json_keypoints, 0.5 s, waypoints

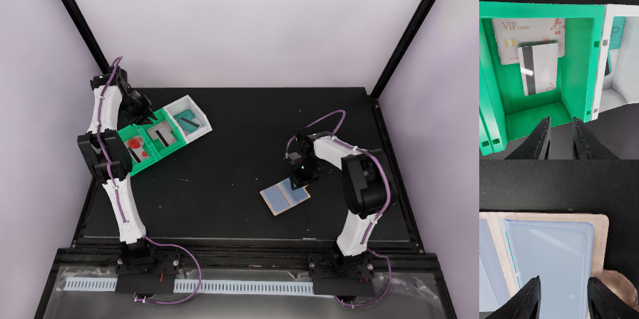R 275 -193 24, -12 17 -98, 45 -87 -20, 33. L 485 345 136, 23 -33 -92, 54 -74 40, 15. Camera -171 -12 956, 51 3 -86, 2 -100 -2
{"right": {"points": [289.4, -213.4, 141.0, 263.0, -170.1, 29.0, 287.1, -216.4, 18.1]}, "left": {"points": [457.4, 384.4, 245.8, 494.2, 331.9, 142.9, 475.3, 358.0, 128.8]}}

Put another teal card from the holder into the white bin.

{"right": {"points": [288.4, -206.9, 142.6, 260.7, -160.6, 32.1, 285.7, -206.7, 19.6]}, "left": {"points": [457.1, 383.8, 248.9, 493.4, 330.5, 146.1, 473.8, 357.5, 131.6]}}
